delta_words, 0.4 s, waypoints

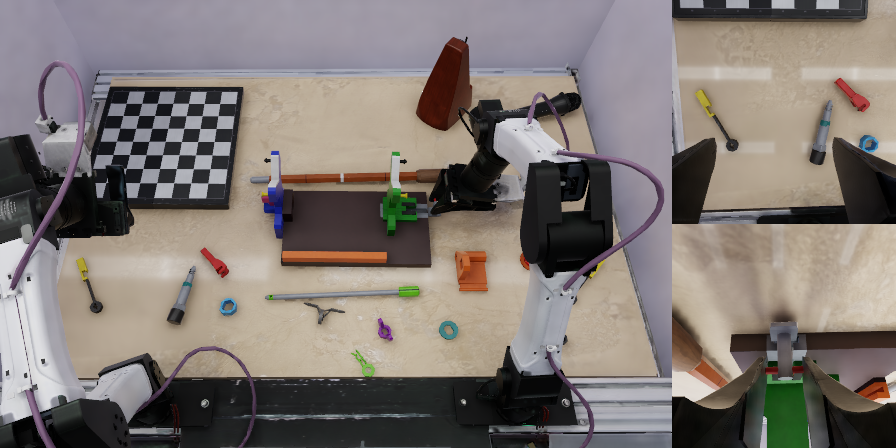R 194 919 539, -22 98 -3, 0 -3 -100, 26. L -377 726 407, 0 77 64, 100 0 0, 86. Camera 957, -1 88 48, 100 1 0

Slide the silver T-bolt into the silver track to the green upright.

R left 12 down 2 tipleft 1 close 11 L away 1 tipaway 0 open 1
